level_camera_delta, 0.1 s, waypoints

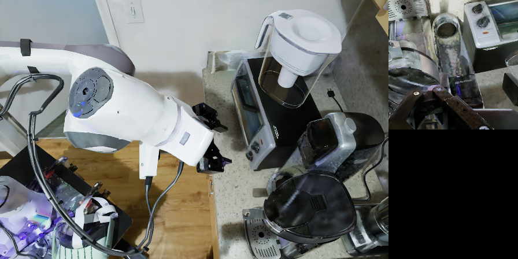R 69 530 293, 60 78 20, -7 -20 98, 71. Camera 937, 0 84 54, 100 0 0

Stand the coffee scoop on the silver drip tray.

R511508459494498495499
